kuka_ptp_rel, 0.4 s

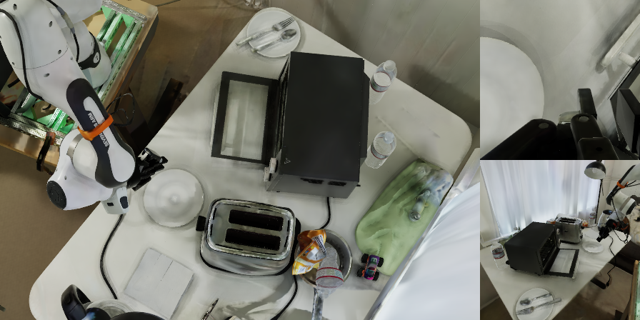R joints -43 9 -7 -141 50 120 -68, 357 -208 124, 33 62 -71, 19 70 69, 21. Camera 719 -508 1449, -12 28 -95, 92 38 0

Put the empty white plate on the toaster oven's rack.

PTP_REL {A1 -3.92, A2 6.22, A3 -2.03, A4 6.58, A5 0.81, A6 -5.21, A7 0.64}
GRIP(21.7)
